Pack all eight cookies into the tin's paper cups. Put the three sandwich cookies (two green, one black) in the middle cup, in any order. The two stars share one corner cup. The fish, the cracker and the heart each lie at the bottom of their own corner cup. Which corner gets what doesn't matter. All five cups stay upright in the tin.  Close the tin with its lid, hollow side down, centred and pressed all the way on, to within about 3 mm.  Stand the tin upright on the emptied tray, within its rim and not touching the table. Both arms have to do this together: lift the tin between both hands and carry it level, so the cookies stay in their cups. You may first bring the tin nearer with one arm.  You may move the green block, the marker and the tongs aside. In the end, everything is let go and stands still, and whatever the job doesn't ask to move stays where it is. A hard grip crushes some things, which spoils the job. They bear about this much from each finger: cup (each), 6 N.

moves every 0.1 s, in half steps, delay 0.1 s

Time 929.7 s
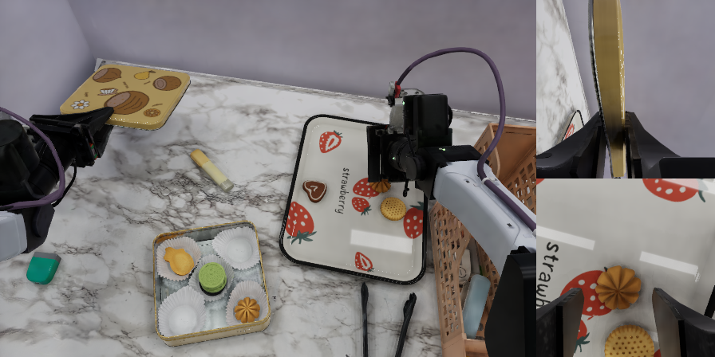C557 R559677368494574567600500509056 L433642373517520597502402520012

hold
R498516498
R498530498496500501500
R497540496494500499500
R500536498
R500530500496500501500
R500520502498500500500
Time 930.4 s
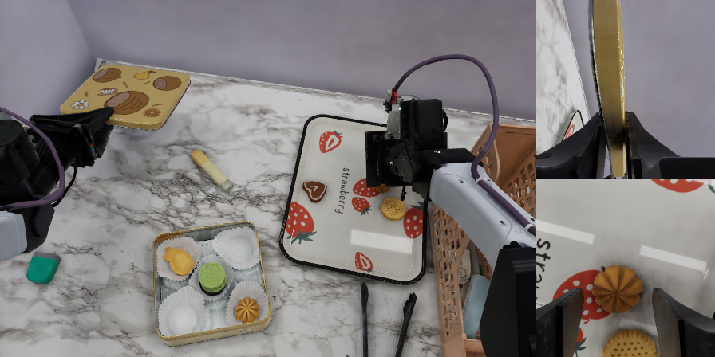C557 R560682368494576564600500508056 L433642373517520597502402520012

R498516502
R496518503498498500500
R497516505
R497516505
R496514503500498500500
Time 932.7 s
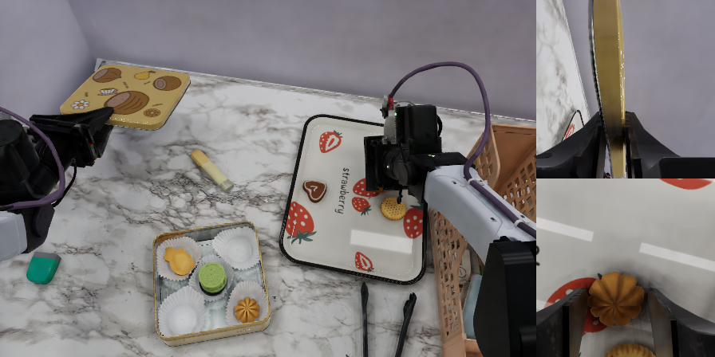C557 R560686368495577563600500508047 L433642373517520597502402520012

R499508494496500501488
R499508494496500501488
R499508494496500501488
R499486494500500500490
R499462494504500501490
R499442494508500500490
R501420494513500502490
R483382475515508503490
R465344458519518504490
R467350466519518504490
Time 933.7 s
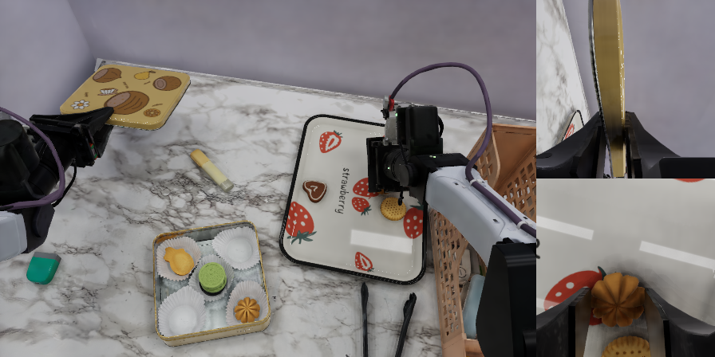C557 R560684366495578563600500507043 L433642373517520597502402520012

R442346457522520506490
R428366439518522507490
R429408421509522504490
R428428417505520503490
R435438423505518503490
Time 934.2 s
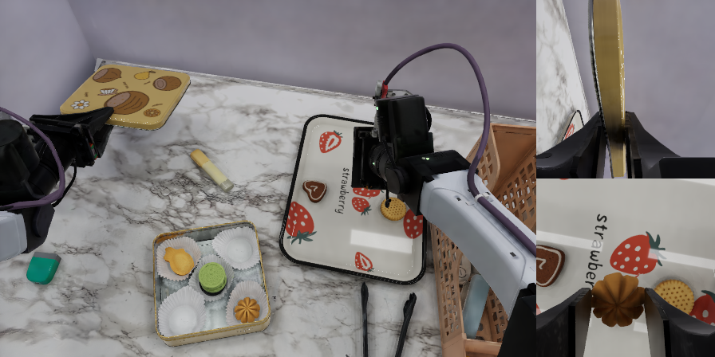C557 R547666357498573568600503500043 L433642373517520597502402520012

R462448444505518503490
R466454444507518503490
R461454440506516501490
R449454429506514501490
R454450444508512500490
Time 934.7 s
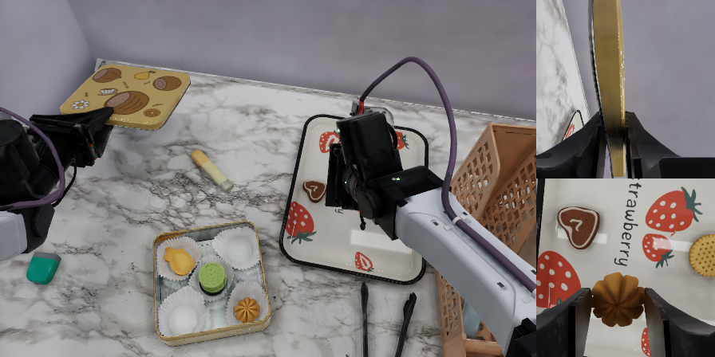C557 R536665346501575566600503495043 L433642373517520597502402520012

R456450444511512502490
R460452443510514500490
R454456432510514500490
R460454445510510500490
R460454443513510502490
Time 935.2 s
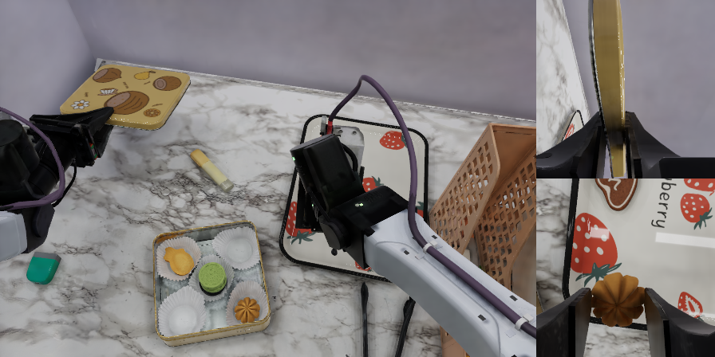C557 R524664336502576565600502494043 L433642373517520597502402520012

R464454442513512502490
R458456433512512500490
R464456444512510500490
R464456444513510502490
R468458443515510501490
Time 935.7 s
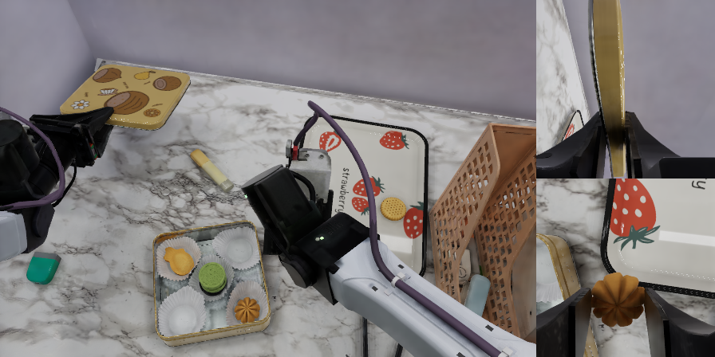C557 R512664326502575566600502494043 L433642373517520597502402520012

R460458435515510501490
R468458443515508501490
R466458444513502502490
R466458446513496502490
R459458437513490502490
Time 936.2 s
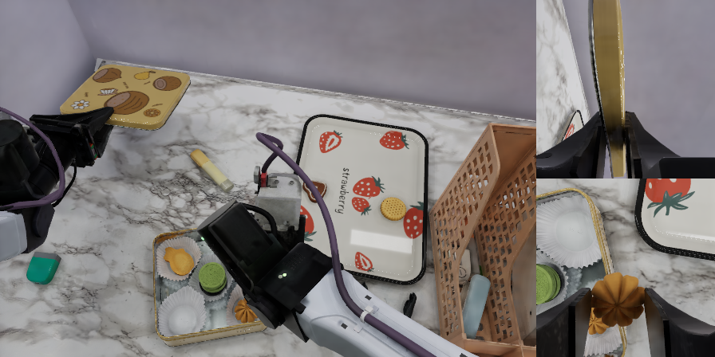C557 R502664316502574568600502496043 L433642373517520597502402520012

R469458449511492502490
R475474456508492498490
R485486468505496497490
R485496468505496495490
R486500470505496493490
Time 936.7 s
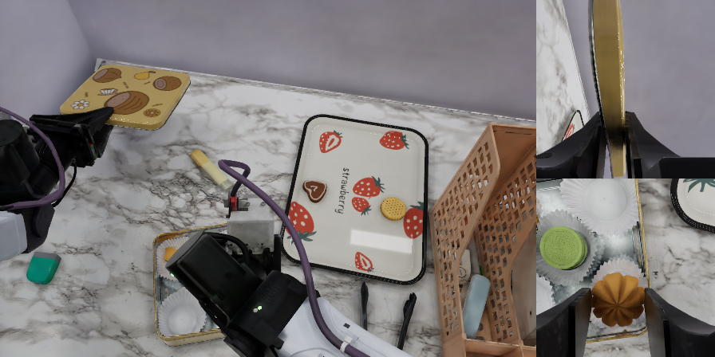C557 R494664307496574568600501505043 L433642373517520597502402520012

R496510478502500491490
R504518489502502489490
R511518496502504489490
R509512496502504491490
R509506496505504493490
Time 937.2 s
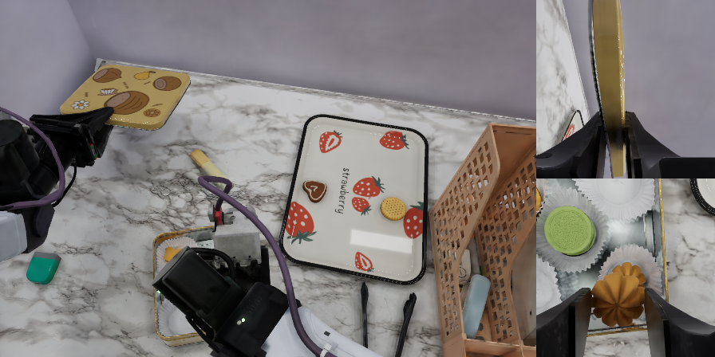C557 R491669304496575566600498508043 L433642373517520597502402520012

R507504496505504493490
R507506496505504493490
R507504496505504493490
R507498496505504495490
R506490499505504497490
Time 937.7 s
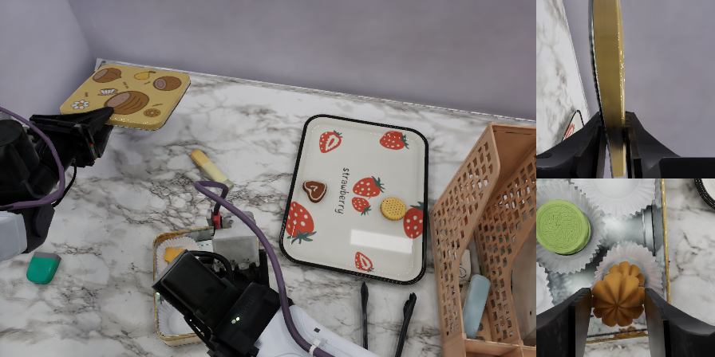C557 R491672304498577564600495508043 L433642373517520597502402520012

R506486499507504496490
R506484499507504496490
R506484499507504496490
R506484499507504496490
R506484499506504499490
R504486499
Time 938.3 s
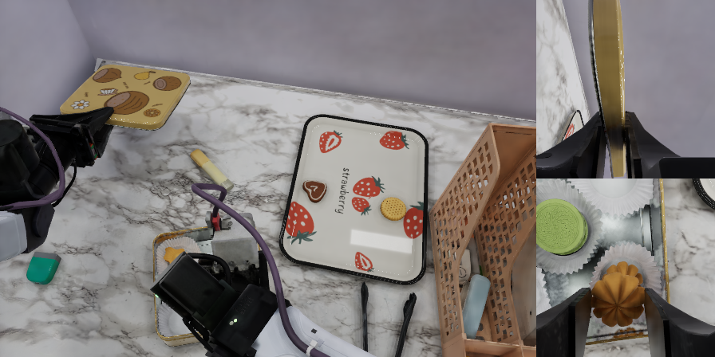C557 R492673304500576565599494508043 L433642373517520597502402520012

R504486499
R502488500
R500488500
R498488500
R498490500
